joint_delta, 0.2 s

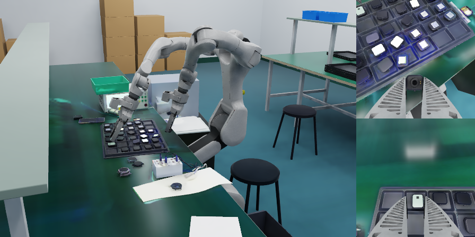R joints 12 -14 -118 -73 156 -11 -53, 689 -14 62, 49 -2 -87, -9 -99 -3, 43. L joints -35 20 133 -134 -151 3 43, 364 -40 61, 26 -21 -94, -58 -81 2, 40. Camera 953 1751 806, -32 -88 -34, -94 34 0

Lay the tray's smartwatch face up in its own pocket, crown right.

R535371497348483545557508 L473580537460586489442487
